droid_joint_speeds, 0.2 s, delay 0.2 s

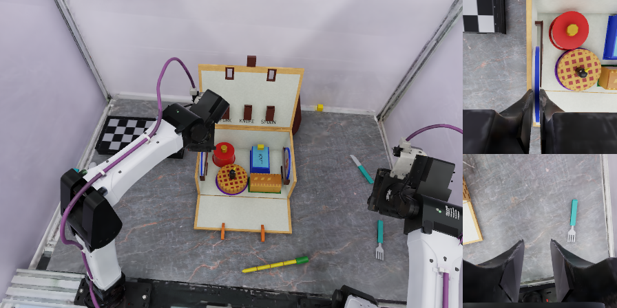R joints -16 60 66 -58 -3 -5, 242 -364 238, 63 -12 -77, -17 -99 1, 35. L joints -34 107 104 -58 -23 -31, 388 104 207, 58 7 -81, 6 -100 -4, 8. Camera -83 -12 884, 55 3 -83, 8 -100 2

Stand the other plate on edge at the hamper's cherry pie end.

[0.00, 0.00, 0.00, 0.00, 0.00, 0.00, 0.60, 0.08, 0.08, 0.10, -0.04, 0.07, 0.04, 1.00]
